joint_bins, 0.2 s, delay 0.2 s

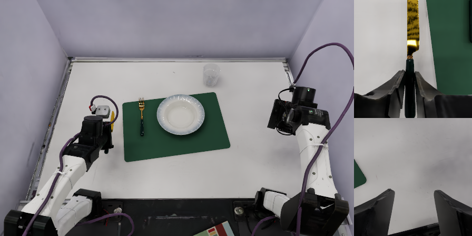R joints -13 67 64 -55 3 4, 256 -372 183, 52 -17 -84, -31 -95 0, 56. L joints -10 54 30 -21 -8 -8, 259 276 90, 71 1 -70, 1 -100 0, 13. Camera -166 6 953, 51 0 -86, 0 -100 0

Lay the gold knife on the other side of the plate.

125 129 130 127 127 126 167 128 128 128 128 128 128 0
